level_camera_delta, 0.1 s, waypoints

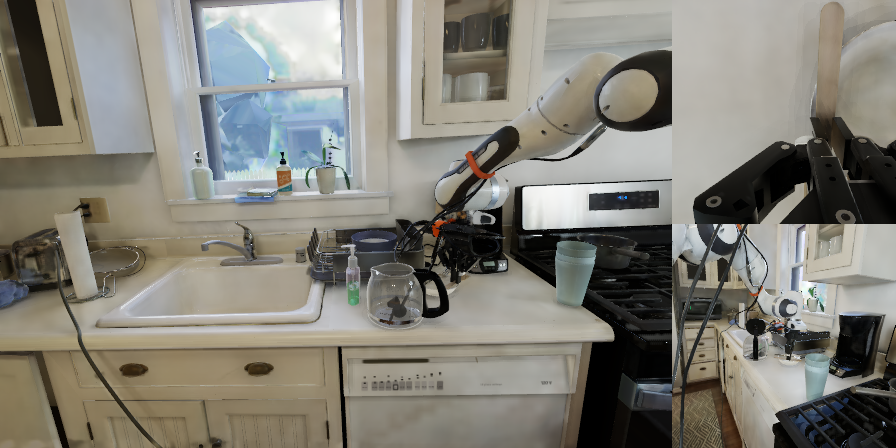R 341 398 914, -4 100 -3, -68 -1 73, 13. Camera 453, -1 23 97, 100 4 0

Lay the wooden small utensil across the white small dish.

R484488523500494498488
